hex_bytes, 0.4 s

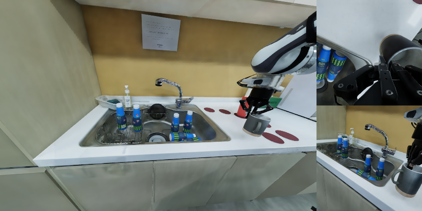R 518 247 420, -4 100 -7, 55 -4 -83, 6. Camera 379, 2 43 90, 100 -5 0

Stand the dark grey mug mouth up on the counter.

90B8C390F81381B77CFFE
